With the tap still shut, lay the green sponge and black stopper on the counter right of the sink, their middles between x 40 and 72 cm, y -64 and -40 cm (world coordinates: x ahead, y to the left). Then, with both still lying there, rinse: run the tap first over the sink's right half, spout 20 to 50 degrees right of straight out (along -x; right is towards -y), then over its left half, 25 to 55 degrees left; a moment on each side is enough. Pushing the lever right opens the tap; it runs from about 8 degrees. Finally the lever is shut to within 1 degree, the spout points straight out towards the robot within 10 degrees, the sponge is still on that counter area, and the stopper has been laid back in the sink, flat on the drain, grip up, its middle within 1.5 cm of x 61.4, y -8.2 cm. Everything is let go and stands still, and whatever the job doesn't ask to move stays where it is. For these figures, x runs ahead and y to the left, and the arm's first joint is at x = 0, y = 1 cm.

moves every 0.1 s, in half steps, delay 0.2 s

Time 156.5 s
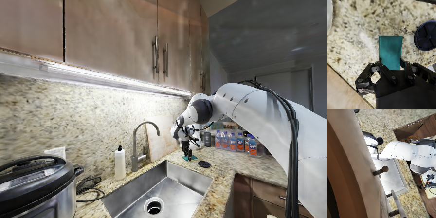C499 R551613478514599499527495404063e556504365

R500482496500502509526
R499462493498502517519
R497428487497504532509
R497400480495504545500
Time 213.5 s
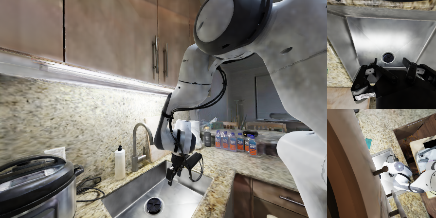C499 R513605398482598510439496421089e544460314

done
